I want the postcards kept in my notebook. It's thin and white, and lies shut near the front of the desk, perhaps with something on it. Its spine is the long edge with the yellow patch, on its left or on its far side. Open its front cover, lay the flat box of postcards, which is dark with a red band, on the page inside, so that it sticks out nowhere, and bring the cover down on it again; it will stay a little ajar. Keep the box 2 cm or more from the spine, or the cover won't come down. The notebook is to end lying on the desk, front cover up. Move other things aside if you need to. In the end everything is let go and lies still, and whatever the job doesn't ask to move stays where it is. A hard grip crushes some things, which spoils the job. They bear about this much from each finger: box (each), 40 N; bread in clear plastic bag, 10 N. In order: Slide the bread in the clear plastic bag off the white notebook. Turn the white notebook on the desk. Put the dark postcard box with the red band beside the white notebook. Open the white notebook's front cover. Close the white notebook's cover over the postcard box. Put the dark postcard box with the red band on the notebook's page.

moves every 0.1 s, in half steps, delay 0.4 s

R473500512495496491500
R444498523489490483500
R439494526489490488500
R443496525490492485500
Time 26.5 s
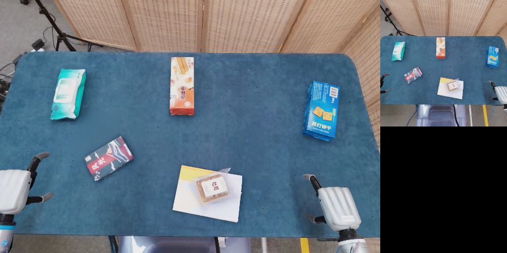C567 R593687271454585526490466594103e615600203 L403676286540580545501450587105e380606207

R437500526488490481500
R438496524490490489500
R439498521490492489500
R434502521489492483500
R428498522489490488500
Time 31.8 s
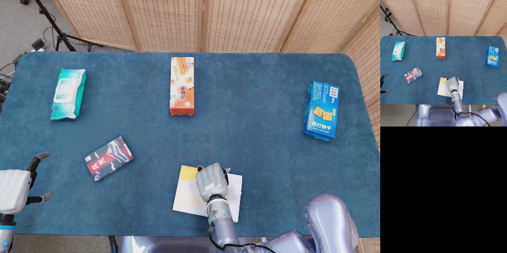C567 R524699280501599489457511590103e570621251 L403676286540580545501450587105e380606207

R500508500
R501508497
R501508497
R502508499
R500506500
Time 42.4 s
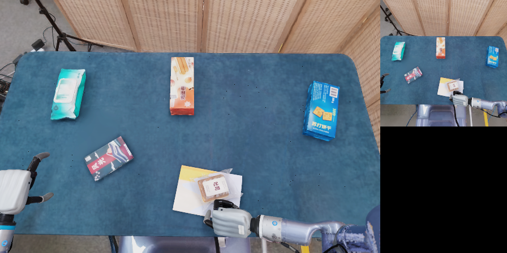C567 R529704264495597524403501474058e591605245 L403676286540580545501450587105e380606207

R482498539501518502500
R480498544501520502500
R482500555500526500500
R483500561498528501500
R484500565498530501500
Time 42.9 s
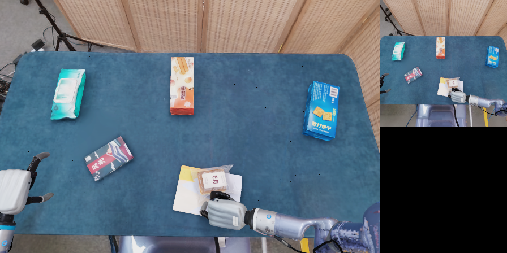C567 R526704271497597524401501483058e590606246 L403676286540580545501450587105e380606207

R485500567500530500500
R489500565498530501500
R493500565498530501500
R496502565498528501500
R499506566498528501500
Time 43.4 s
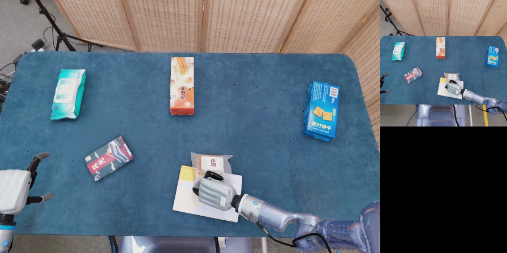C567 R522704287503597525400501507058e589608246 L403676286540580545501450587105e380606207

R504506568500530500500
R506506567499530503500
R510504565499530503500
R512500566500528500500
R513500563498528501500
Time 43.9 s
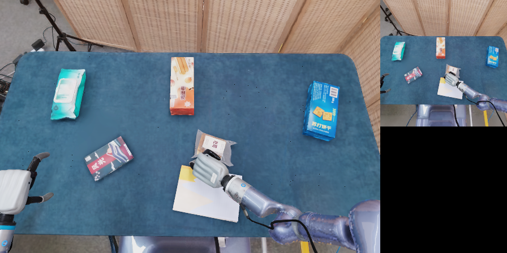C567 R521705304509597524405501532058e585613247 L403676286540580545501450587105e380606207

R518498565499530503500
R524500562499530503500
R526500561498528501500
R522500550500524500500
R519498540500520500500
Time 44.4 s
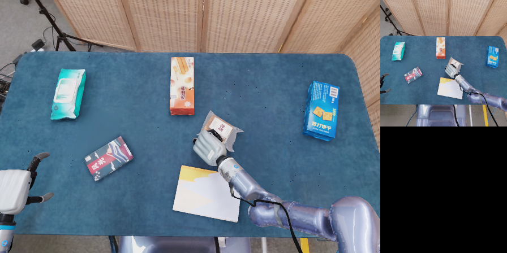C567 R525705321514597520417501555058e578616249 L403676286540580545501450587105e380606207

R515500528498516501500
R513498525501512502500
R497490504
R484482486
R471452475
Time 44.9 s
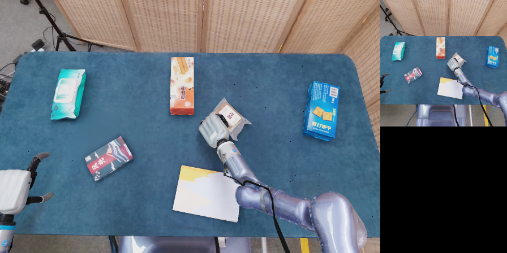C567 R532705333518597517430501571058e571617252 L403676286540580545501450587105e380606207

R469428471
R481448485
R495482498
hold
hold
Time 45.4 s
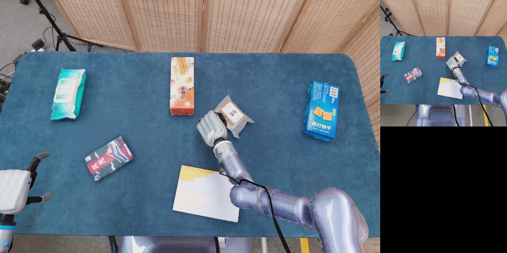C567 R527697329518597517431501572058e571614253 L403676286540580545501450587105e380606207

hold
R500502479498496501496 L530506505500508504494
R502504461497492504500 L557514510499516507494
R506506452497492506500 L577518513499522507500
R508502473 L548510509498514505500
R506502472499494503500 L547510507498514505495
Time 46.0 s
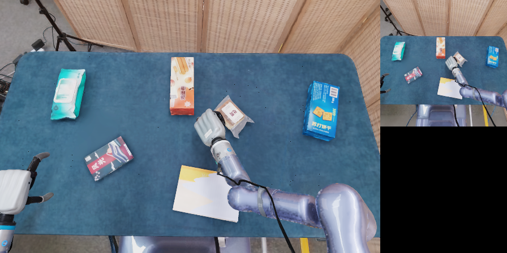C567 R526694327517597517430500572058e572610254 L404676287539581545503450587104e380606208

R503504462500492504500 L557514510499516507495
R506508452497492504500 L576518512499520507500
R505504470 L548512506500514504500
R506502472499496503500 L548510506498514505500
R504502461498492505500 L557514510498516508500
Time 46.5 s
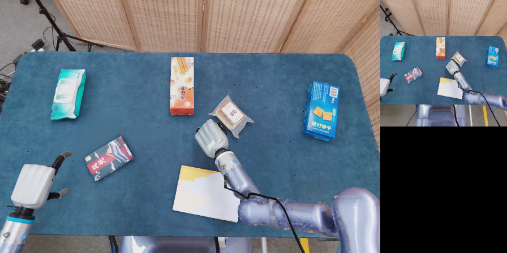C567 R526695317512598516426498567058e578609252 L419680289540583538519452585096e381608213

R506506452498490505500 L577516513499520507500
R506504472499494503500 L548510509500512504500
R503504471499496503500 L548510509500514504491
R503502462498494505500 L559514509499518507491
R502506449497490506500 L576518512498522510500
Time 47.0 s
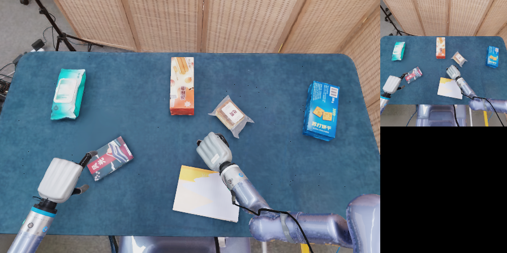C567 R527696308507599515421496562058e584610248 L434683292539586532534454582096e384611220

R505504470499494503500 L547510507498512505500
R505504470499494503500 L546508510500512504500
R504504460498494505500 L557514510500516509500
R505508450497492504500 L576516512498522510500
R503504471499494503500 L547510507498512505500
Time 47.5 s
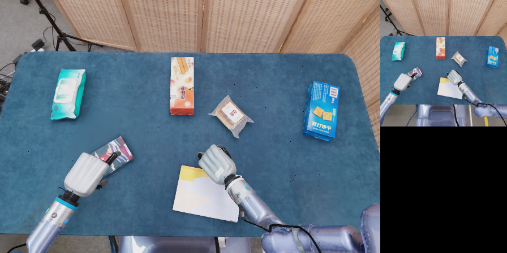C567 R527697299503599514418494557058e590611244 L447686294538589526547457577086e388613227

R503502471499494503500 L546510510500512504491
R504502461497492504500 L558516512499516507491
R505506450497492506500 L575516513500522509500
R505504470 L547508507498514505500
R503504471499494503500 L547508507498512505500
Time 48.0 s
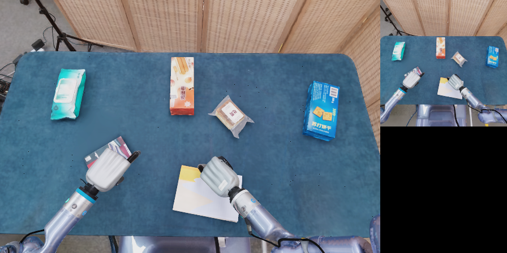C567 R527698291499599514415492552058e594612241 L459689296535591522559461571082e393614234

R502502461498492505500 L558514512499516507500
R505506450497490504500 L575516513500520509500
R505504470 L547510507499514507500
R503504471499496503500 L548508506498514505491
R502502461498494505500 L558514512500516509491
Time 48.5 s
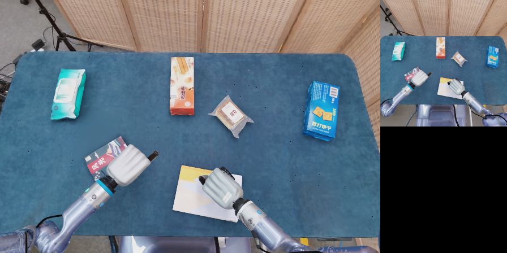C567 R527699281493599512412489546058e597612237 L474693299532593516571465561077e400614241

R503506451498492505500 L575516513500520509500
R503502471499494503500 L548510506500514504500
R505504470499494503500 L547508507501514506500
R504504461498492505500 L559514509500516509500
R505508454497492504500 L571514510500520509500
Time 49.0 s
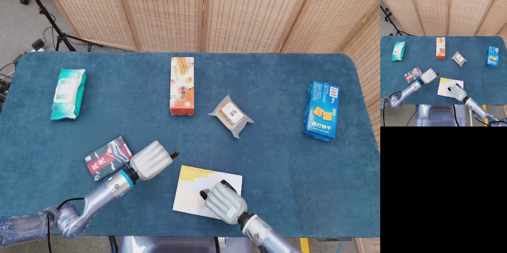C567 R527700271489599510410486541058e600613233 L488696301527596511581471551068e409615249

R503504471 L548510506499514507500
R501502477499496503500 L537508505501512506492
R500502475500496504500 L536510504500510504492
R503504476499496503500 L536508504500510504500
R501502481 L530508500500508504500
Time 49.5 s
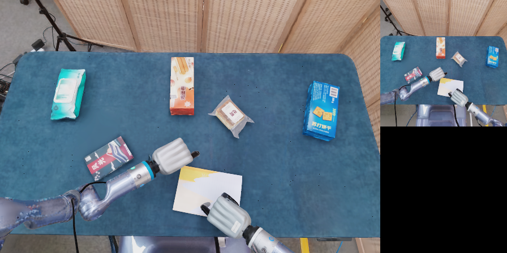C567 R528701263486599508408484536058e602613231 L501699304523597508589476540068e420615255

R501500486498498501500 L524506503500508504500
R502502487498498501500 L519506501499506503500
R502502490 L514504501502506504500
R502502492501498502500 L513506500
R502500490 L513504500499504503500
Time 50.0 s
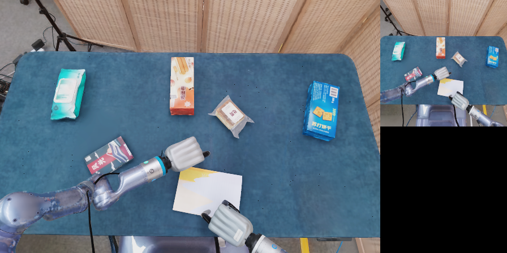C567 R528701258484598507407482533058e603614229 L508701305520598505592479534060e427614257

R502502490 L513504500
R500502491 L512504501501504502500
R499500494 L506504499
hold
hold
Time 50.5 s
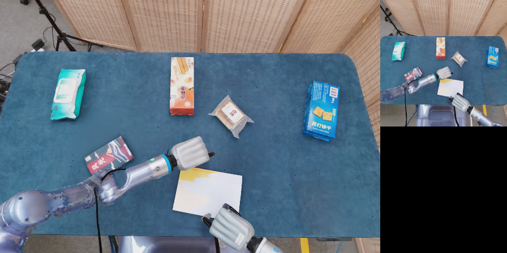C567 R528701256483598507407482532058e603614228 L512701306518598505593481531060e431615258

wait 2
R500506500 L502504499
R500510500 L500510500
R500510500 L500510500
R500508500 L500508500
R500508500 L500508500
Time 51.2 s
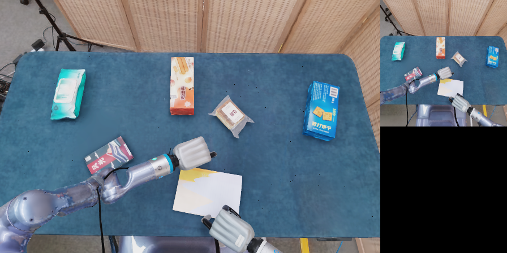C567 R528702255483598507407481532058e603615228 L512702306518598505594481530060e433615258

R500510500 L500510500
R500510500 L499510498
R502510499 L499510498
R501510497 L498510501
R499510498 L498510501
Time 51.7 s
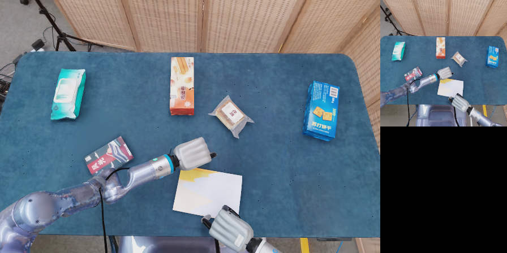C567 R528704255483598507407481532058e602617228 L513704306518598505594481530059e434617257

R500510500 L498510501
R500510500 L499510498
R500508500 L499510498
R500508500 L499510498
R500510500 L498510501
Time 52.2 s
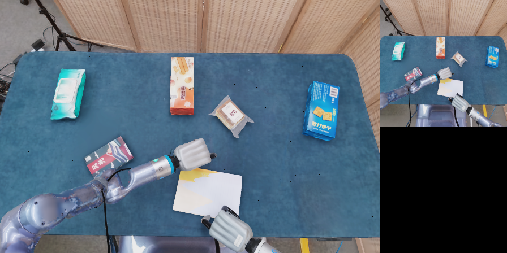C567 R528706255483598507407481532058e602619227 L513706306518598505594481530059e435619256

R500500500 L500500500
R500500500500500500500 L500500500
hold
hold
hold
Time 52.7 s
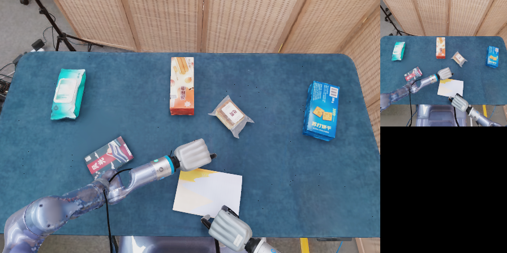C567 R528707255482598507407481532058e601620227 L513707306519598506594481529059e436620256

R500504500
R500506500
R500500500
hold
hold
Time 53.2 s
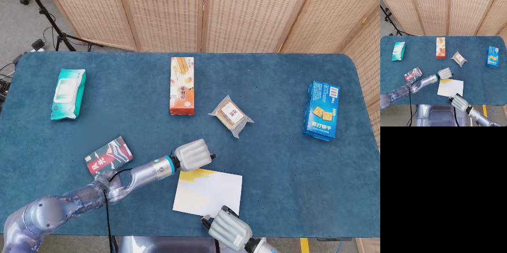C567 R528707255482598508407480531058e601620227 L513707306518598505594481530059e436620256

hold
hold
R501502502
R501502502
R501504502
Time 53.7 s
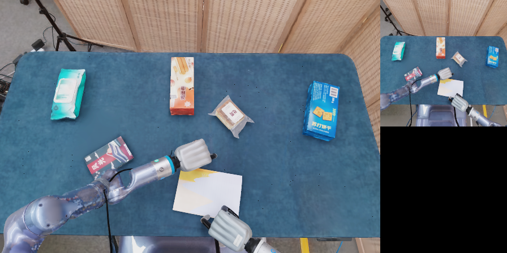C567 R528707255482598507407480531058e601620227 L513707306518598505594481530059e436620256

R501504502
R501504502
R500504500
R500504500
R500504500
R500504500
R500504500
R500504500
R500504500
R505500504 L495500496
R506496508497498499500 L493498490
R517496520 L483498484
R525498530 L475498484
R530500536 L473500483
R531502538 L474502480
R531502538 L474504476
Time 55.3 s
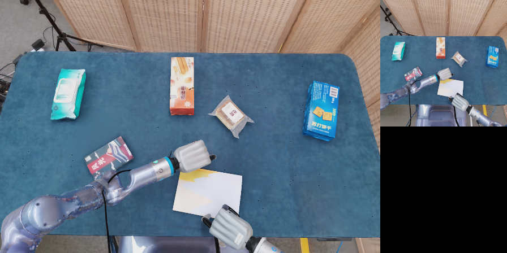C567 R529706257481598505407481531058e601618228 L512707304518598506594481529059e434619256

R530504539 L475504475
R526504541 L476504472
R523504540 L476502472
R522504542 L480502470
R520504542 L481502472
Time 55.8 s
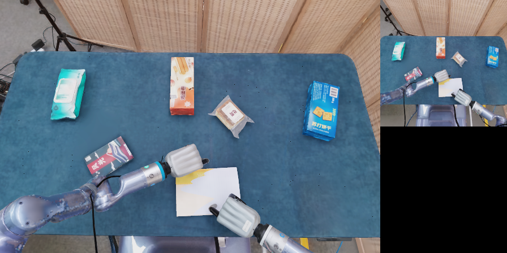C567 R535706265480598506407479531058e600615232 L505707300518598506594481530059e427618255

R516504543 L484502470
R513504543 L486502469
R509504543 L488500468
R504504541 L488500468
R499504541 L490500469
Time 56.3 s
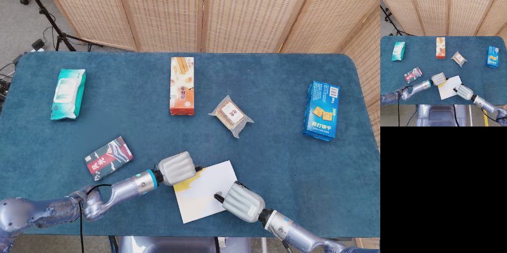C567 R539706275481598506407480531058e598613235 L500707294518598506594481529059e422617254

R497504542 L494500467
R495504541 L496500466
R494504540 L497498468
R491504539 L498498467
R487506539 L500498466
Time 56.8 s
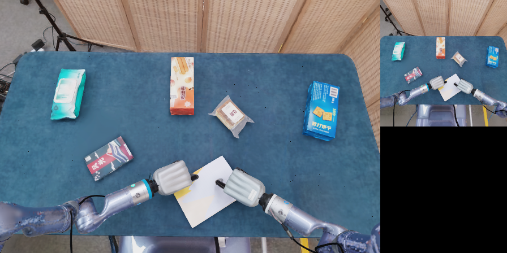C567 R539705286481598506407480531058e595613239 L497707287517598506594482529059e417618252

R483506536 L503498467
R479504534 L504498469
R478506532 L506498469
R476506531 L510498468
R475504529 L513498468
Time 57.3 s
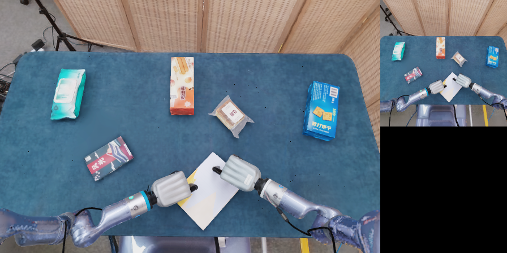C567 R537705296481598507407480531058e590614243 L497707279517598506594482529059e414619250

R475506525 L514498470
R481506515 L510498481
R495498503 L501490493
R507492496 L493484499
R512476496 L488470504
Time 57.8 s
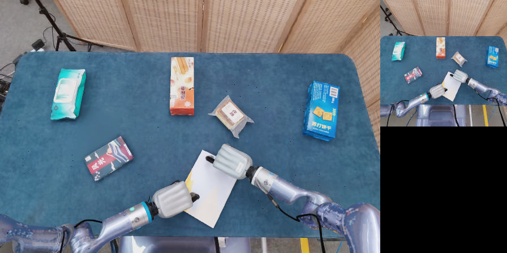C567 R531705304482598507407480531058e586614246 L499708272517598506594482529059e412620248

R512462496 L487460505
R506472499 L491472505
R501490502 L497488504
L501496502
L501496502
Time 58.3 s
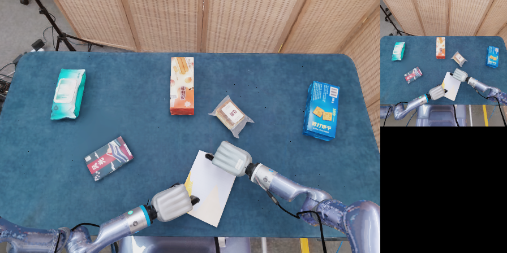C567 R533701304482598506407481531058e586612247 L497703271518598505594482529059e410619247

hold
hold
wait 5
R519476497 L496494514500490500500
R539454493 L493488524500480500500
R554444494 L490488528498474501500
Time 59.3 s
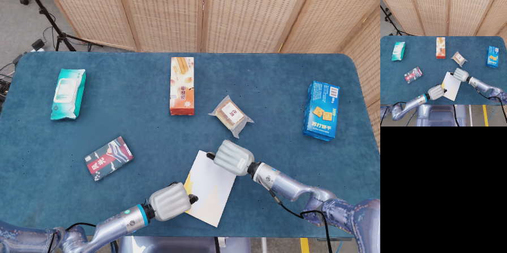C567 R533700304482598506407481531058e588607247 L497701271518598505594481530059e408617247

R535468493 L495494516498484501500
R545488495499506498500 L493496513497484499508
R562496494500508500500 L486494521498478501508
R582496497500510500500 L484490525498474501500
R553498497 L491494514497484499500
R551500498499504498500 L489498513497484499507
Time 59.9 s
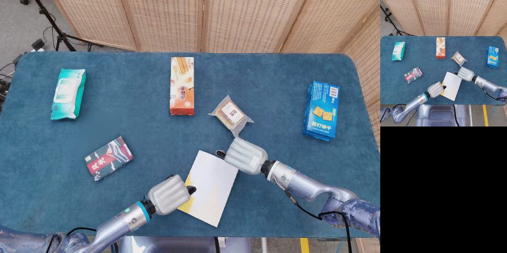C567 R541691303481598507407480531058e592600245 L495699277515598509588482543059e407618246

R562500497500506500500 L481498519498480501507
R582502497502510499500 L477496526498476501506
R552502495 L485498515498484501500
R550502496500504500506 L485500515498484501507
R561500495500506500506 L477500521498478501507
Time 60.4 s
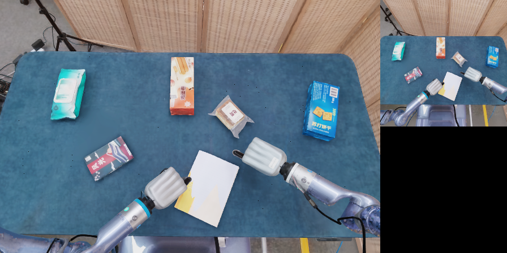C567 R556690303482598508409480537058e597601241 L491697283512599511579483558062e407620245

R581502495501508497500 L472498528500474500505
R549502494 L483500516500484500500
R550502496500506500500 L481502512498484501507
R561502495498508501500 L474502516498480501507
R579504495499508498500 L470500520498476501505
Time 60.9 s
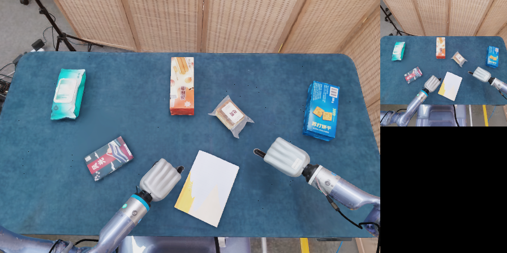C567 R572690303482598509412480542058e600604237 L485696289509599513568484572066e408622244

R547502495 L482500509498484501500
R518504495 L476500515500478500507
R503502496 L465500523501470502507
R503502496 L453500523499462503508
R503502496 L454500515499462503507
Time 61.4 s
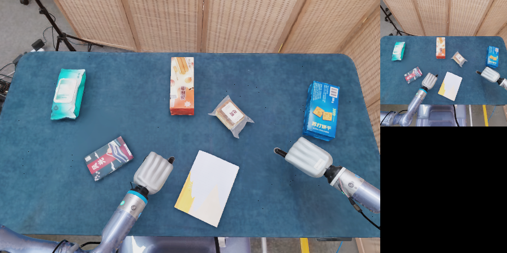C567 R586690302482598510414480546058e602609233 L479696293506599514556485582069e410626243

R504502498 L455500513499462503508
R505502497 L455500513499462503507
R504502498 L456500507499462503508
L456500503499462503507
L457500500499462503508
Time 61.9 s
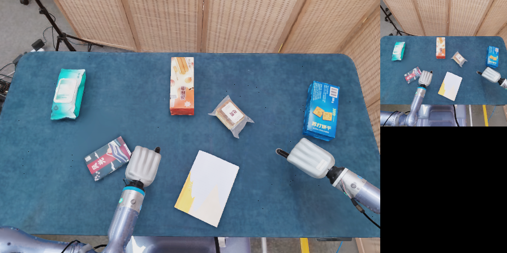C567 R585690302482598510414479546058e602611232 L468695298498599515529486595077e415632241

L456498503499462503507e537506510
L457500500499464503508e537500514
L456498498499464503507
L457498496499462503508
L456498498499462503507
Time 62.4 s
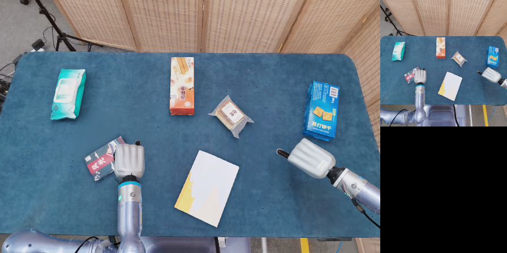C567 R586690302482598510414480546058e602611232 L456694300491599513496486599085e423637240

L460500501499466503508
L466500504499472503507e528486519
L475500504499478503505e524482524
L478496509499482503506
L482498509501486502506
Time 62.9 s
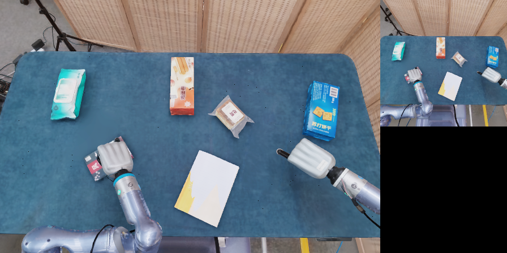C567 R586690302482598510414480546058e602611232 L444693300485598509465486592093e431637243

L486500507500488500505
L491502505498490501500
L491502505498492501500e513482516
L494502506500492500500e512480519
L489498508501492502500
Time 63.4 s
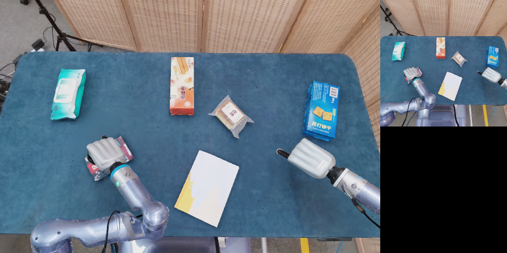C567 R586690302482598510414480546058e602611232 L439693302482598507451485586097e436635246

L491498505
hold
hold
hold
hold
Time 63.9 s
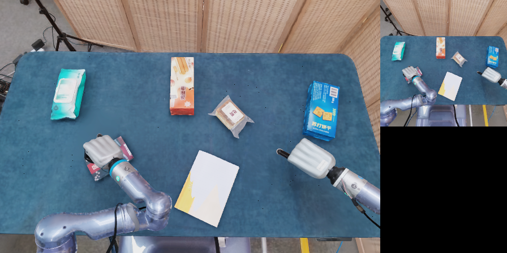C567 R586690302482598510414480546058e602611232 L436693303481598505445485582097e439633248

L494530510
L488556520
L491552516
L498540508
L501536506e526498502
L503526501e523494506
L503512501
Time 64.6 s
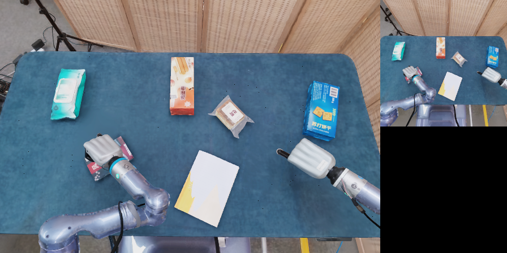C567 R586690302482598510414480546058e602611232 L434701306481598505444485582097e440634247

L498504508498500501500
L495504512495500498500
L493506513490500494500
L491508514488500490500
L494510510485500490500e482472521
